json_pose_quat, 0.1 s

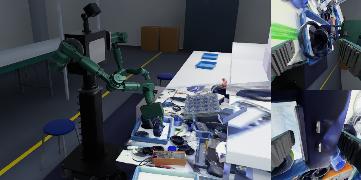R 533 -93 86, 34 1 -94, 94 5 34, 70. L 415 199 154, 45 -74 -50, -3 -57 82, 69. Camera 945 -1676 950, -32 88 -34, 94 34 0
{"right": {"position": [0.533, -0.093, 0.086], "rotation": [0.121, 0.676, 0.716, 0.122], "gripper": 0.070}, "left": {"position": [0.415, 0.199, 0.154], "rotation": [0.456, 0.859, 0.097, 0.212], "gripper": 0.069}}

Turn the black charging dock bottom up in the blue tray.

{"right": {"position": [0.533, -0.093, 0.087], "rotation": [0.124, 0.676, 0.716, 0.125], "gripper": 0.030}, "left": {"gripper": 0.070}}
